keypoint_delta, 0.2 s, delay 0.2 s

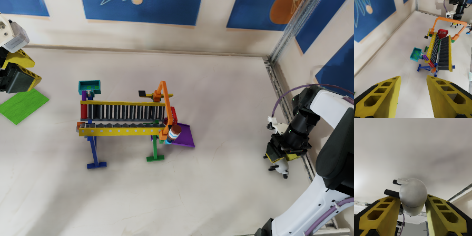R 415 663 289, -3 95 -30, 98 9 18, 42. L -274 419 366, 63 67 40, 54 0 -84, 46. Camera 699, 10 84 54, 99 -12 0

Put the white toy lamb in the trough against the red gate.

R477488485481503537472502495 L500500500498500504503500496
